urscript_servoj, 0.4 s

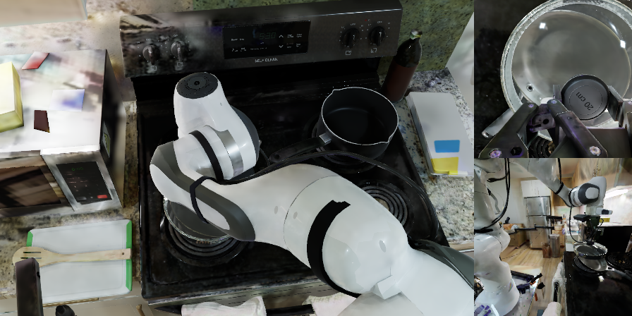R joints 11 -2 12 -120 0 119 14, 502 208 178, 0 -1 -100, -17 99 -1, 52. Camera -20 233 1068, 55 -10 -83, -16 -99 1
servoj([0.1920, -0.0266, 0.2015, -2.0949, -0.0006, 2.0837, 0.2449])
rq_move(103)

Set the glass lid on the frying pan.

servoj([0.1921, 0.0106, 0.2031, -2.1551, -0.0104, 2.1856, 0.2522])
rq_move(218)
